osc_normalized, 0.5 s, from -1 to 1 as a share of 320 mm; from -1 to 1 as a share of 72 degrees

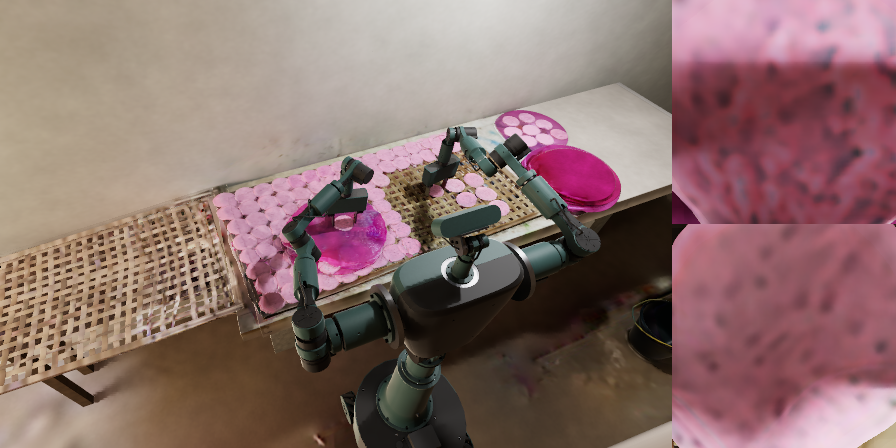R 557 -333 27, 0 1 -100, 17 -99 -1, 79. L 501 102 64, 0 3 -100, -19 -98 -3, 74. Camera -396 481 1182, 61 -23 -76, -36 -93 0

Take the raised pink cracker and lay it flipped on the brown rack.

[0.000, 0.000, 0.000, 0.000, 0.000, 0.000, -0.86, 0.000, 0.000, 0.000, 0.000, 0.000, 0.000, -0.48]
